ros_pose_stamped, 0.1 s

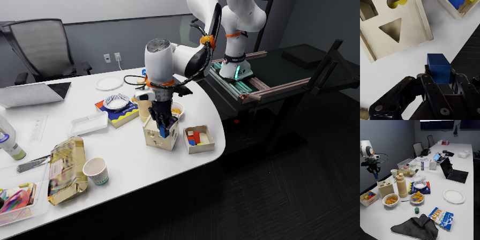R 585 386 202, 1 1 -100, -52 86 0, 30. Camera 710 888 732, -27 -68 -68, -93 36 0
pose: {position: {x: 0.5850, y: 0.3860, z: 0.2019}, orientation: {x: -0.269, y: 0.963, z: 0.001, w: 0.006}}
gripper: {position: 0.0296}

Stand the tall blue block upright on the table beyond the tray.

pose: {position: {x: 0.6398, y: 0.3790, z: 0.1174}, orientation: {x: -0.370, y: 0.929, z: 0.003, w: 0.003}}
gripper: {position: 0.0001}
